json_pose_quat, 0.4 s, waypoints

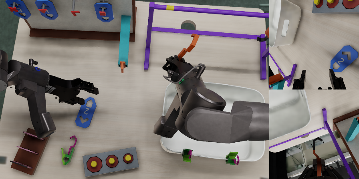R 440 -80 189, 68 7 -73, 21 94 29, 10. L 358 157 91, 0 -68 -73, -35 68 -64, 54. Camera 124 9 975, 28 2 -96, 7 -100 0
{"right": {"position": [0.440, -0.080, 0.189], "rotation": [0.358, 0.151, 0.916, 0.098], "gripper": 0.010}, "left": {"position": [0.358, 0.157, 0.091], "rotation": [0.068, 0.166, -0.915, 0.361], "gripper": 0.054}}

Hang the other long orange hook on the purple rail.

{"right": {"position": [0.471, -0.060, 0.201], "rotation": [0.435, 0.023, 0.896, 0.085], "gripper": 0.000}, "left": {"position": [0.348, 0.164, 0.057], "rotation": [0.056, 0.009, -0.976, 0.210], "gripper": 0.055}}
